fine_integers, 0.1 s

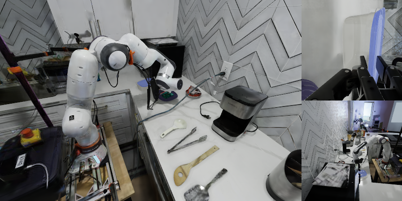R 537 299 72, -19 91 -38, -7 37 93, 23. Camera 115 -564 573, 36 74 -57, 89 -45 -2
53672,29924,7164,2585,-24962,-16814,2262

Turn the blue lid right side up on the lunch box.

53661,29914,7161,2617,-24847,-16763,0
